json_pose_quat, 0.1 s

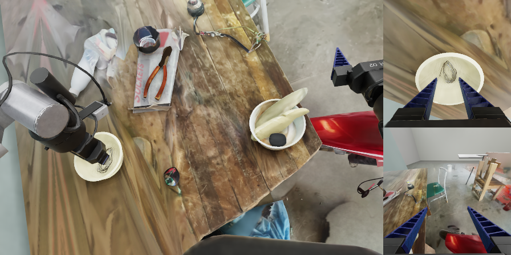R 542 -230 191, 96 12 -27, 13 -99 1, 103. L 336 392 39, 0 0 -100, -39 -92 0, 56. Camera 144 -2 714, 38 20 -90, 8 -98 -18
{"right": {"position": [0.542, -0.230, 0.191], "rotation": [0.035, -0.794, -0.053, -0.605], "gripper": 0.103}, "left": {"position": [0.336, 0.392, 0.039], "rotation": [0.000, 0.980, -0.199, -0.002], "gripper": 0.056}}

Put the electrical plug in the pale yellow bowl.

{"left": {"position": [0.338, 0.392, 0.042], "rotation": [0.000, 0.980, -0.198, 0.000], "gripper": 0.057}}
